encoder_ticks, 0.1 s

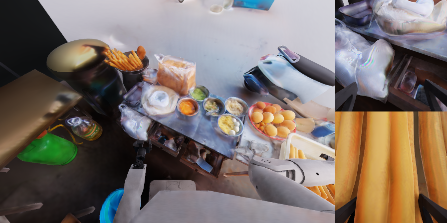R joints -30 -12 -93 73 108 -37 77, 219 -801 216, 9 -9 -99, -62 -79 2, 74. L joints -23 3 0 -82 3 -10 0, 447 243 116, 94 0 -34, 0 -100 0, 89. Torso joints -61. Base. Camera 161 60 993, 53 0 -85, 0 -100 0
1703,1907,995,2879,3279,1627,2927,74,1791,2082,2050,1110,2085,1931,2053,89,-61,0,0,2048

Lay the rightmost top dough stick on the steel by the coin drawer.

1701,1902,998,2870,3283,1621,2930,75,1791,2082,2050,1110,2085,1931,2053,89,-61,0,0,2048
